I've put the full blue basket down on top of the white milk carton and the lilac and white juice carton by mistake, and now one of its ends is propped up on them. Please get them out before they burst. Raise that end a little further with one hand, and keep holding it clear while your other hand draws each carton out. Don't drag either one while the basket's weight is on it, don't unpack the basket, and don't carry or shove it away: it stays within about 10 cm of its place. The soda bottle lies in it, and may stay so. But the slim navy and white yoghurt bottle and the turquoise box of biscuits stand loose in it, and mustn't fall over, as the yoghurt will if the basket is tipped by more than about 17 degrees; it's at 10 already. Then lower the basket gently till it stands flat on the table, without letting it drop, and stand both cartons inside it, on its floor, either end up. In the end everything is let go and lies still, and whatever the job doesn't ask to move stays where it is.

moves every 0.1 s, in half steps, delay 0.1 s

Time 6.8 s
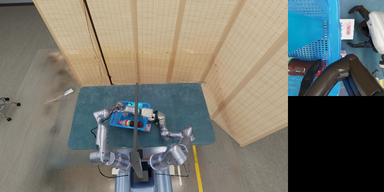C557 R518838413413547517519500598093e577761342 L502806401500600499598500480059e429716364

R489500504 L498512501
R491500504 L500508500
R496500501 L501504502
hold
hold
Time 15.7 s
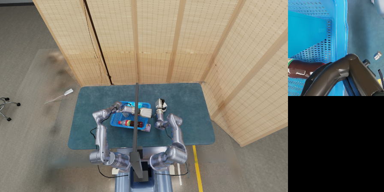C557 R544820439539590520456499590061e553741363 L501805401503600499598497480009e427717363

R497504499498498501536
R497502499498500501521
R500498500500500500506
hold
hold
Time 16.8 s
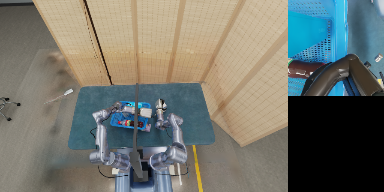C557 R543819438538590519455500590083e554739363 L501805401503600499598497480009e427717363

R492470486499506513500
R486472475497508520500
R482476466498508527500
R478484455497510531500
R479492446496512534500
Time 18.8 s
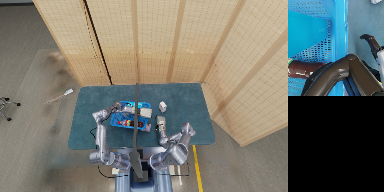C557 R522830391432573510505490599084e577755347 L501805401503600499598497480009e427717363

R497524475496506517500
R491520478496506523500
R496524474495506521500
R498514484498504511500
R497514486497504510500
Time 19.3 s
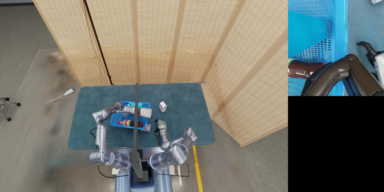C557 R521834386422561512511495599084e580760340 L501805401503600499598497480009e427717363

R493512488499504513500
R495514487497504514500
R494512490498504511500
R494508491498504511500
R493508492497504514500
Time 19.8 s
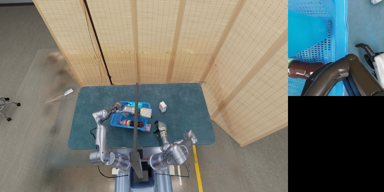C557 R519836384415551515516498599084e581763337 L501805401503600499598497480009e427717363

R494506496497502510500
R494504496498502505500
R495502498
hold
hold
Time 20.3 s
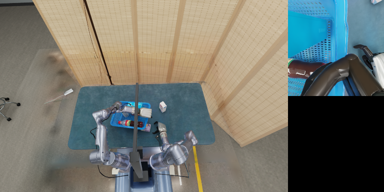C557 R518837383413547516518500598084e581764335 L501805401503600499598497480009e427717363

hold
R492502501
R484504504
R470506505
R464504508
R470502505
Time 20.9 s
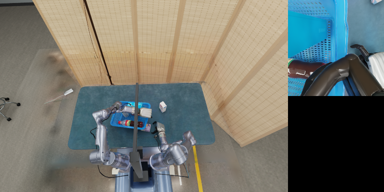C557 R513838384413547515518500598084e578766336 L501805401503600499598497480009e427717363

R476502505
R481502505
R480500504
R484500504
R484500504
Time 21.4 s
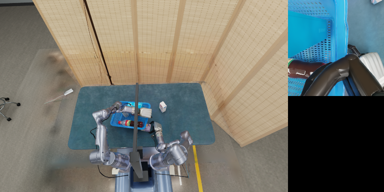C557 R508838385413547516518500598084e574769337 L501805401503600499598497480009e427717363

R486500503
R486500503
R488500503
R494500502
hold
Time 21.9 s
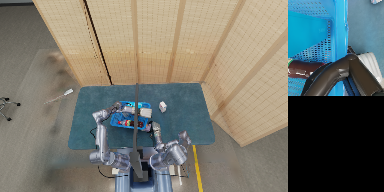C557 R505838386413547516518500598084e572770337 L501805401503600499598497480009e427717363

hold
hold
R500500500500500500460
R500500500500500500460
R500500500500500500470
R501500502500500500481
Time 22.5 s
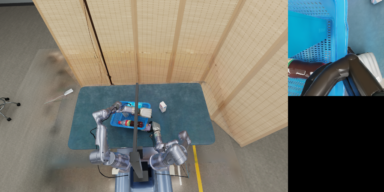C557 R505838386413547516518500598062e572770337 L501805401503600499598497480009e427717363

R501500502500500500481
R500500500500500500481
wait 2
R502498499
R504498499
R516498498
R528500495
R542498492501498497490
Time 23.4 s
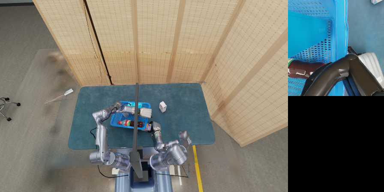C557 R509838385413547516518500598062e575767337 L501805401503600499598497480009e427717363

R550496491502496495490
R556492495503496490490
R558488499503494486490
R550482506505492479490
R544478513507490474490
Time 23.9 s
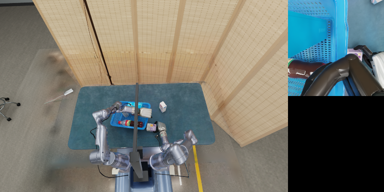C557 R522836385419558513512495599062e581761338 L501805401503600499598497480009e427717363

R535474518507488469490
R533470524508486465490
R530468527508486465490
R529466530508486467490
R529466530508486467490 L503504501
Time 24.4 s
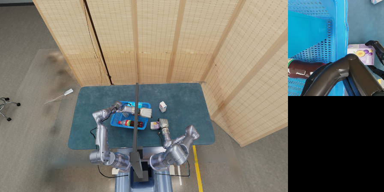C557 R530830390438578508498489599062e582753344 L501805401503600499598497480009e428717364

R528466528510486466490 L504508500
R528468528510488466490 L508514499502500506497
R527470526508488465490 L509520496503500507497
R529470525508486465490 L514526497502500510497
R529470525508486465490 L514528497503500512497
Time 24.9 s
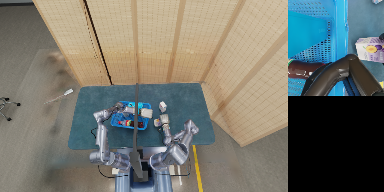C557 R537822397464593508482485597062e580745351 L503808401499600500598501480009e430718364

R529472525508486465490 L514530497503500512497
R527474524510486466490 L513530495503500512497
R526476522510486464490 L513530495503502512497
R526476522508486465490 L511528496503502512497
R527476524508486465490 L511526496502500510497
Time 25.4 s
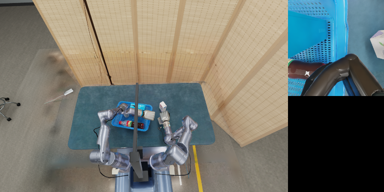C557 R544817403494599512465487593062e576738355 L506815401489599503597512480009e436719364

R528478521510486464490 L509522496501500508497
R528478521510486464490 L507518497500500506497
R526476522508486467490 L506516498500500506497
R517484515506492478490 L504510499
R513488512505494481490 L503508497
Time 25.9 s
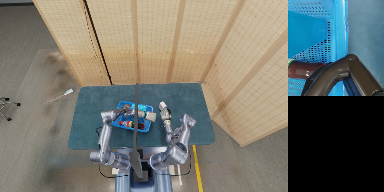C557 R550812407520596519452493588062e573734358 L507819401483599504597517480009e440720364

R513488512505492481490 L503506497
R515488511505492481490 L503508497501500502497
R510490509504494488490 L503506497
R507490508503496490490 L501504497
R508488510504496488490 L501504497
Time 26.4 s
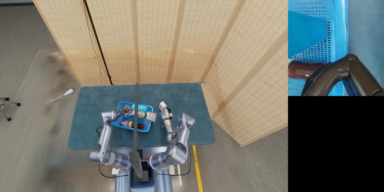C557 R553810409531592523447497585062e571733359 L507820400483598504596518481009e441721363

R510490509505494485490 L501504497499502503497
R509494505503496490490 L501504497
R506494504502498493490 L501502497
R504492505503496492490
R506494504502498495490
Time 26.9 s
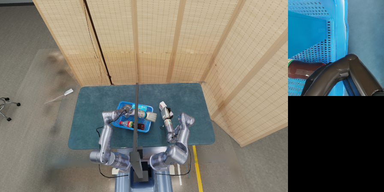C557 R555809410538589525444500583062e571732360 L508820400482598504596518480009e442721363

R503496503
R501496502
hold
hold
hold
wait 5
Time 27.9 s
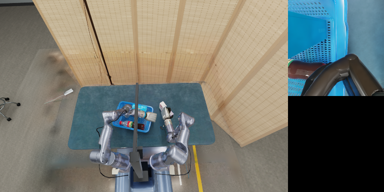C557 R555808411539588526444500583062e570732360 L508820400482598504596519480009e442721363

L500500500500500500540
L500500500500500500540
L500502500500498500537
L495504504501498502518
L494504502501498502510
L494502502
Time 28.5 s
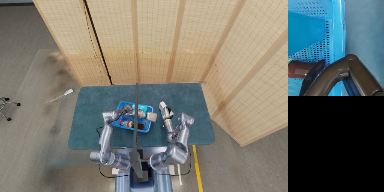C557 R555808411539588526444500583062e570732360 L508820400482598503596518480047e442721363

L496502501
hold
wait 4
L502494499
L504490499
L501476497
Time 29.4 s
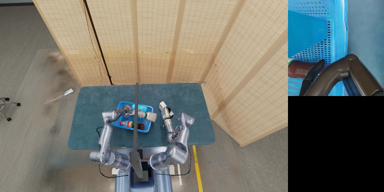C557 R555808411539588526444500583062e570732360 L508820400481598504596519481047e441719363

L500466496499498498500
L486456497499492496500
L472452494499488496500
R496496501500498500490 L453454495497482497500
R493492503500496500490 L444458494496478495500
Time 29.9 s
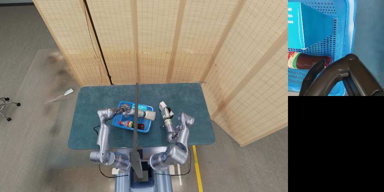C557 R555808411539588526444500583062e570731360 L502809399484599501598516488047e434710362

R492494501 L453470495496482495500
R484488502498492501490 L450476494496482495500
R478480504498488501490 L441478491496480495500
R472472506500486500490 L429478494493476494500
R484486502500490500490 L457486495496486495500
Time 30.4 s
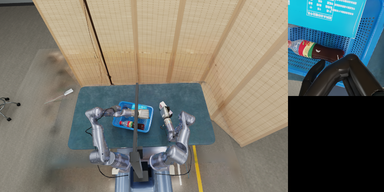C557 R551803412537588529437500578062e570725360 L486802398489599496599512506047e417703358

R476478505500486500490 L457486495497486497500
R466468507498482501490 L445480491496482495500
R455456511498478501490 L428478496496476495500
R472472506500486500490 L455486496497486497500
R470468505500484500490 L458488497496486495500
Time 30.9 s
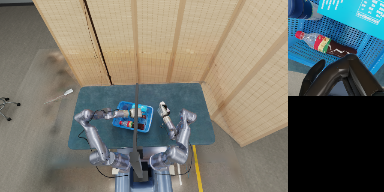C557 R544796414532589533428500570062e570716360 L475798397492599492598509519047e405699352

R460460507498478501490 L445486498496482495500
R447444512500472500490 L428486502496476495500
R468466506499484498490 L457490500498486494500
R465468505499484498490 L458492503498486494500
R455462505498478501490 L444492505496482495500
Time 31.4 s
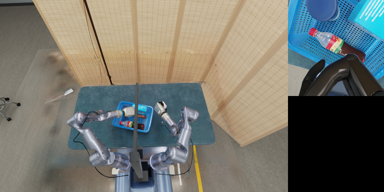C557 R533786415525589537417501555062e569702357 L460795397499599489594505534047e397697346

R443448509500474500490 L426494509494476496500
R446456504499476498490 L428496513495476493500
R444460498499478498490 L429498517497476493500
R440462495500480500490 L426500520496476495500
R460476496500488500490 L455502511497486497500
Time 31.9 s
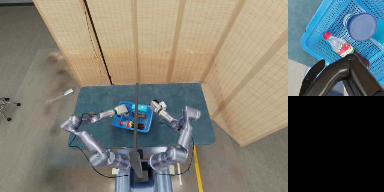C557 R521776416519590540408501540062e567693353 L444795401506599485586503551047e392696341

R458484491500488500490 L456502513499486496500
R446486482498488501490 L446502515497482493500
R430478480499486503490 L426504520496476495500
R456486487500490500490 L454502514497486499500
R457494484500492500490 L458502512497486497500
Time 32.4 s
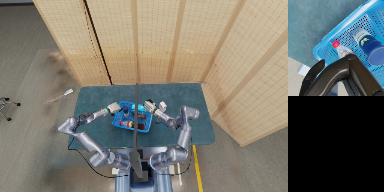C557 R509772412514590542405501531062e563689352 L431795405511598484577501563048e390696338

R446498476500492500490 L448502516498482494500
R427496468498490501490 L436504518496480495500
R433510471498492501490 L440504517496482495500
R433524472498492501490 L442504516499482496500
R457522478496494501490 L464504508497488497500
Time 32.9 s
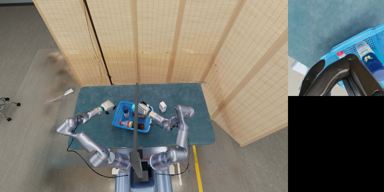C557 R494774406512590542403502524062e555692356 L416795409518597484565500576048e388698337

R471532486 L481502505497492497500
R475552491501496502490 L483502507499496498500
R480574488 L488502503
R491576495 L495504498
R502564499 L503502497
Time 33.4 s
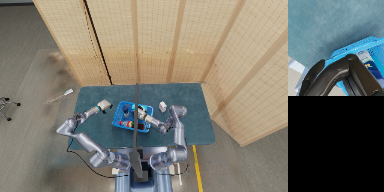C557 R489786404510590543402501521062e550703362 L412795411520597484563500578048e387698337

R501560497 L504502499
R500554500 L504502499
R501552497
R499534498
R499528498
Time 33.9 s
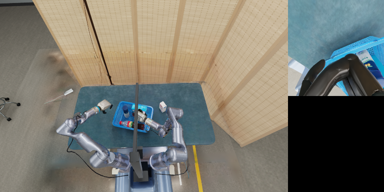C557 R489798404510590543402501522062e549716365 L413795410520597484563500578048e387698337

R500524500
R502524499
R502520499
R501518497
R501514497
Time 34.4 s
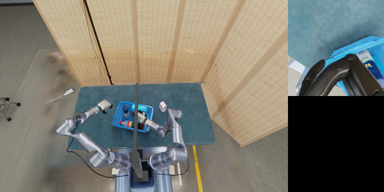C557 R489803404510590543402501522062e548721365 L413795410520597484563500578048e387698337

R499512498
R500514500
R500516500
R502510499
R501504497
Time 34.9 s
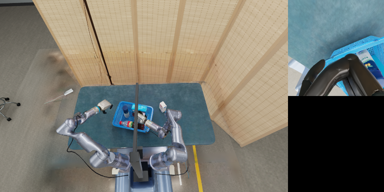C557 R489805404510590543402501521062e548723365 L413795410520597484563500578048e387698337

hold
hold
R499504498
R499504498
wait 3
R500510500
R500518500
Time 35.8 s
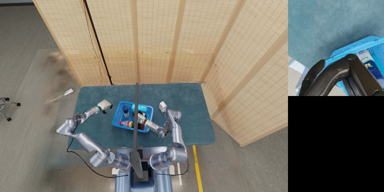C557 R489806404510590543402500521062e548725365 L413795410520597484563500578048e387698337

R502538499
R502550499
R502536499
R499528498
R498530501
